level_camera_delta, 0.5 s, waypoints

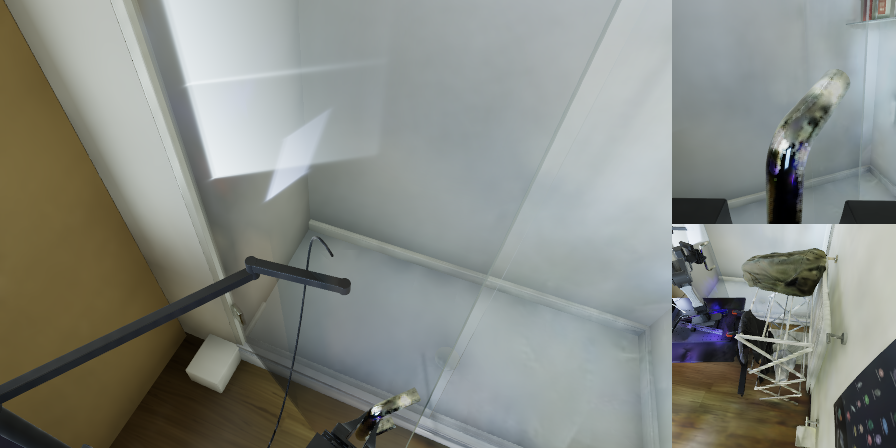R 60 766 229, 60 1 80, 79 10 -60, 18. Camera 1010, 0 76 66, 100 -1 0

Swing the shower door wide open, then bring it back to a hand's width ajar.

R503500504498498499482
